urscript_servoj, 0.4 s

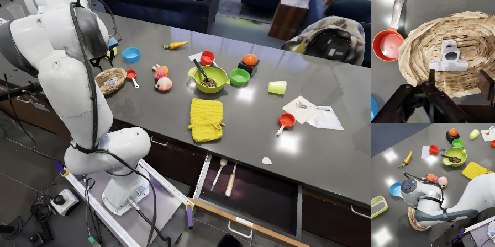R joints 58 13 0 -111 1 124 -22, 316 511 136, 0 -1 -100, -98 17 0, 60. Camera -36 -342 796, 43 35 -83, 63 -78 0
servoj([1.0171, 0.2231, -0.0005, -1.9457, 0.0088, 2.1670, -0.3886])
rq_move(82)

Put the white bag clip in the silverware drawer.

servoj([1.0227, 0.2714, 0.0011, -1.9954, 0.0072, 2.2745, -0.3637])
rq_move(81)
